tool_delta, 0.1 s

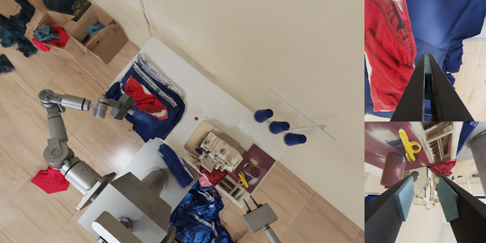R 381 1159 -326, -34 65 68, -89 1 -46, 34. L -314 1223 208, 27 96 0, -60 17 -78, 0. Camera 1308, 0 99 11, 100 0 0

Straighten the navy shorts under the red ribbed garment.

R500500500500500500499 L504503507498499500500
